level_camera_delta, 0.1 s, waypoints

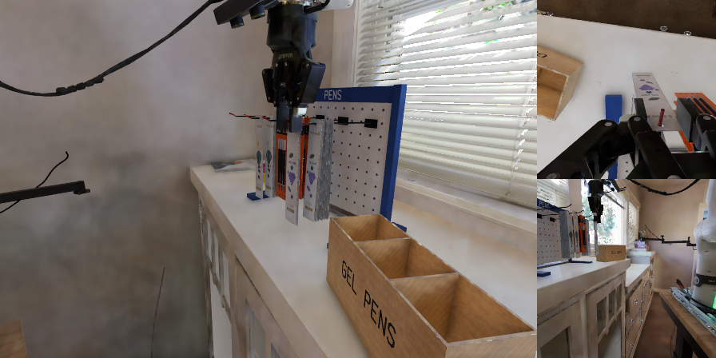R 33 43 482, -1 100 -1, -51 0 86, 33. Camera 272, 0 27 96, 100 0 0

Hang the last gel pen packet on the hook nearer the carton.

R517503508501500498516
